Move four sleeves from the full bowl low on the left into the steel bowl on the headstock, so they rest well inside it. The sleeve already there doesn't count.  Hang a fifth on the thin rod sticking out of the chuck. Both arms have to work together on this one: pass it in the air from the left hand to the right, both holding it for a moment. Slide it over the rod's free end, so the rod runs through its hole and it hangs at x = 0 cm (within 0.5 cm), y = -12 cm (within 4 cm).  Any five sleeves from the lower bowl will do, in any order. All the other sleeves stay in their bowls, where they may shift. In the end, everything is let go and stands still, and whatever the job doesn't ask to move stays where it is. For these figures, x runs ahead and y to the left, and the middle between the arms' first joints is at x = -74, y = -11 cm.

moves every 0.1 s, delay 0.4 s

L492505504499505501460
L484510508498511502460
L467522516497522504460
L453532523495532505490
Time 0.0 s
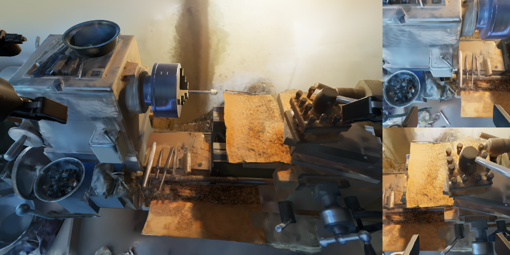C550 R584582321504587549600500492088 L426583325500588548600501498088

L437541531494542507460
L426549536493550508473
L418554540492555508488
L413557542492558509488
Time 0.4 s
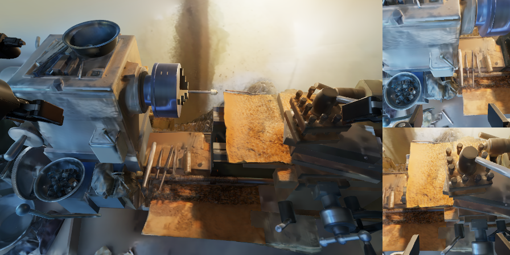C550 R584582321504587549600500492088 L421587327504589546599503486062

L412561542491559509493
L412564541491560509500
L416571540492560509500
L419576539493560510500
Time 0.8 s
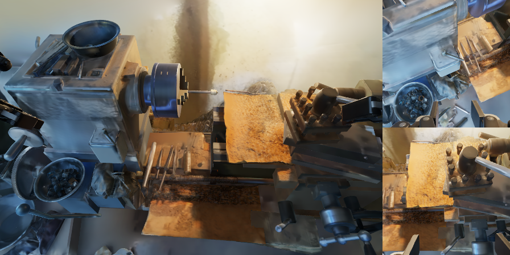C550 R584582321504587549600500492088 L403598336515592536584507447037

L426584537497560511500
L432589535500560511500
L441596531503560512500
L448601528505561512500
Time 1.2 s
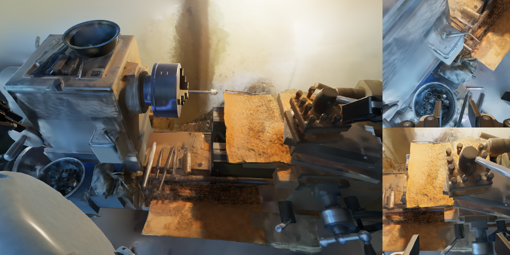C550 R584582321504587549600500492088 L380616347522596518542507410036

L458606524506561512500
L466611520506561512500
L476611515506559511500
L483609512506557511500
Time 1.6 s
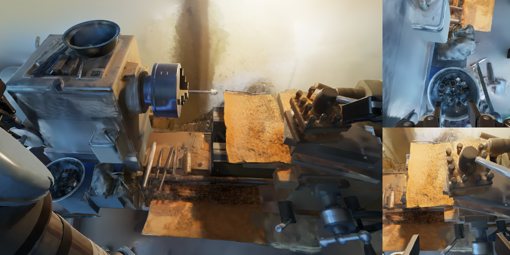C550 R584582321504587549600500492088 L366635354519598510499510401036

L489598509505550509500
L493587506504544508500
L496569504503535507500
L498555503503528505500
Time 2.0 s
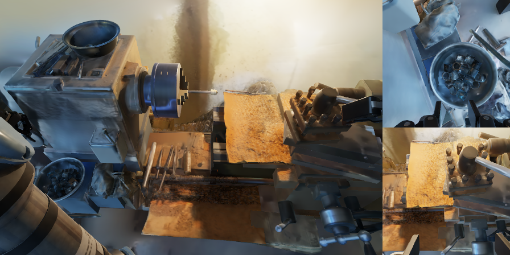C550 R584582321504587549600500492088 L358661358514599506451512414036

L499536502502518504500
L499523501501511502500
L500513501500506501500
L500507500500503501500
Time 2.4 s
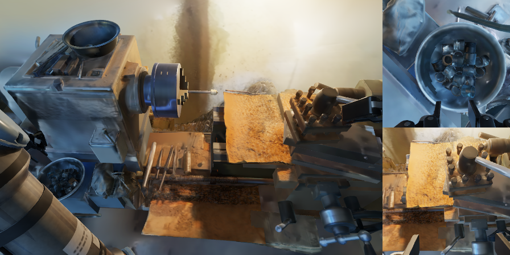C550 R584582321504587549600500492088 L357682360509599506422511439036

L500504500
L500502500
hold
hold
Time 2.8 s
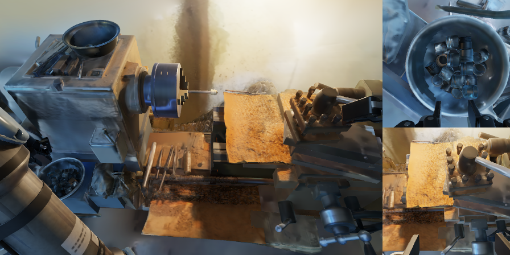C550 R584582321504587549600500492088 L356686360508600506417510444035

hold
hold
hold
L500507493503499502500
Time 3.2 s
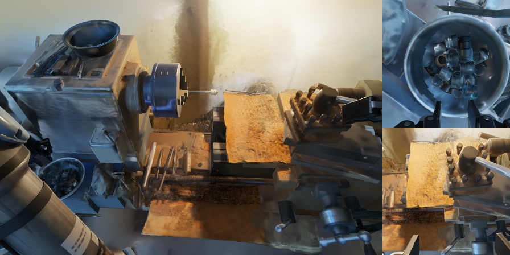C550 R584582321504587549600500492088 L356686360507600506417509445035

L501514487507499506500
L501528476513498512500
L500539467519497517500
L499548469518498516500
L499553473515498513500
L499549483510499509500
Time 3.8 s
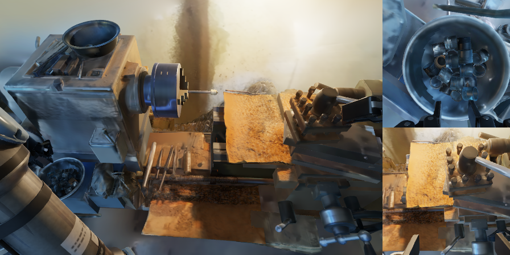C550 R584582321504587549600500492088 L357689358505599509417509445035

L499544492506499505500
L498535498503499503500
L498529502
L498524503
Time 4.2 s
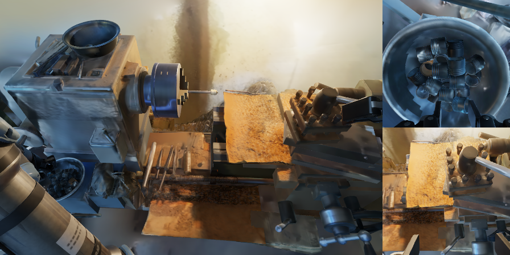C550 R584582321504587549600500492088 L356701351492597523417506444035

L498521504
L498514504
L498509503
L499505502
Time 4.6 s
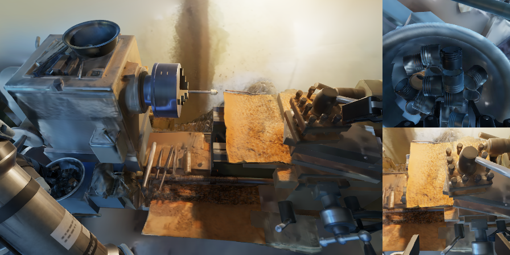C550 R584582321504587549600500492088 L356709351490596525417506444035

L499502502
L499501501
L499500501
hold
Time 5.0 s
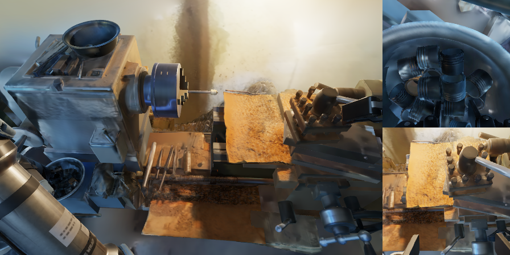C550 R584582321504587549600500492088 L356713351489596525418506444035

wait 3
L500500500500500500464
L500500500500500500464
L500500500500500500464
hold
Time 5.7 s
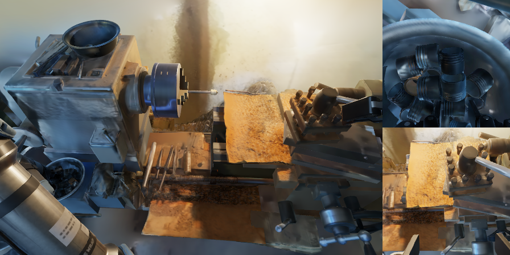C550 R584582321504587549600500492088 L356713352489596525418506444035

L500500500500500500474
L500500500500500500475
L501491497500500500475
L502481495
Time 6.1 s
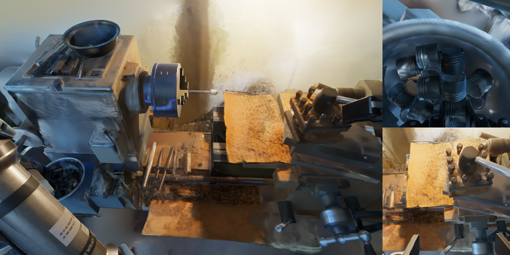C550 R584582321504587549600500492088 L356713352489596525418506444025

L503465493500498499490
L505452491499496498490
L507434492498486495490
L509419494497476493490
L511406495496467490490
L512395497496461489490
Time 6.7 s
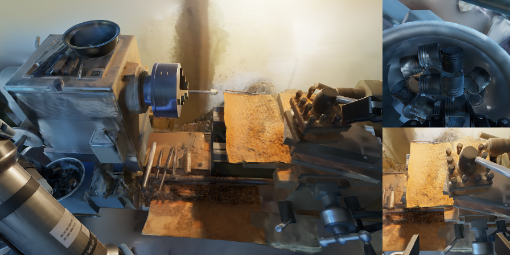C550 R584582321504587549600500492088 L356708351489596525418506443025

L515389500495458488490
L517386502495456488490
L520385505495455488490
L522384507495454487490
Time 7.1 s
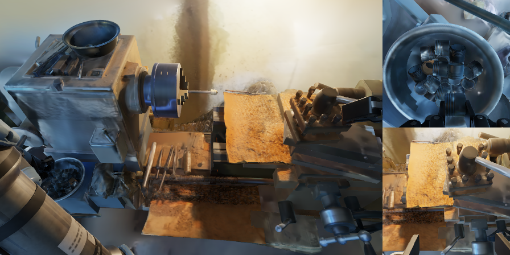C550 R584582321504587549600500492088 L358689350491597521432509427025

L523384509495454487490
L524384510494454487490
L526385514494454487490
L528386518494454487490
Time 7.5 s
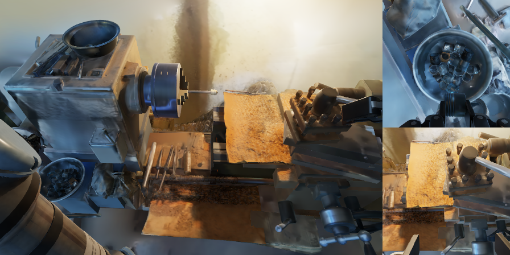C550 R584582321504587549600500492088 L362658351496599513468511406025

L531389526497454487490
L534392534501454488490
L538399545504454489490
L541405554507455490490
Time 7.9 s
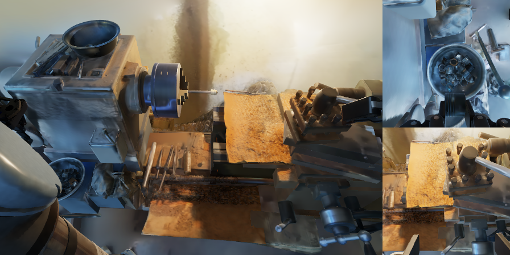C550 R584582321504587549600500492088 L367635354502600509502508400025

L544417566509455490490
L547427575510455490490
L549442585510454490490
L550453592511454490490
